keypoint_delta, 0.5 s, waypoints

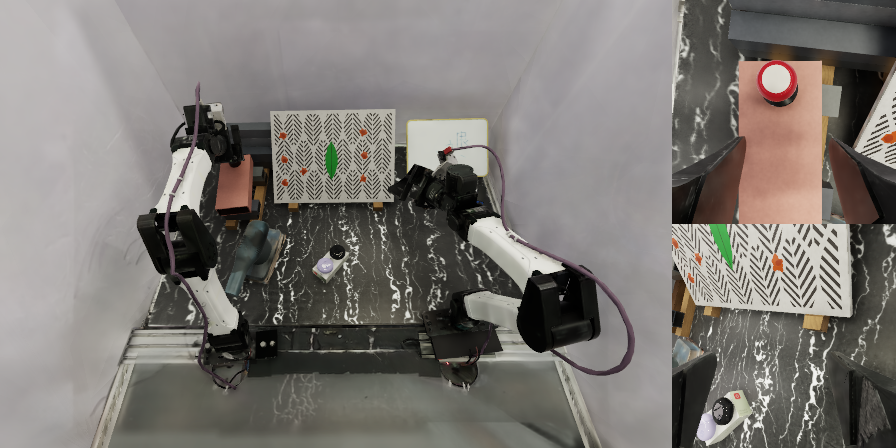R 187 674 522, -47 38 79, 79 58 19, 90. L -347 641 639, -11 65 75, 99 1 14, 67. Camera 852, -2 86 52, 100 2 0

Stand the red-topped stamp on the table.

R500500500 L486534545508495505499497505
